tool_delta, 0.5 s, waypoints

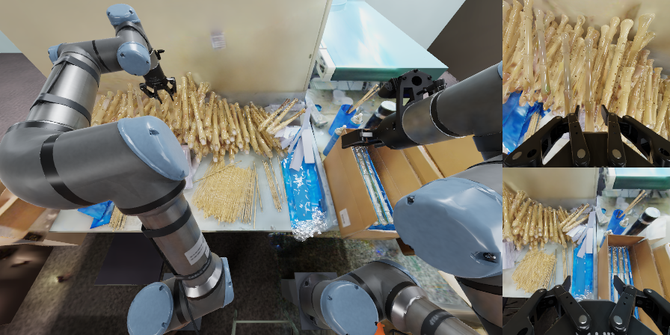R 297 351 299, -1 89 46, 100 0 3, 87. L -385 467 666, -7 98 16, 93 0 36, 48. Camera 761, 0 84 54, 100 0 0

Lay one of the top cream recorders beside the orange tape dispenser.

R500500500500500500501 L523500569500500500501
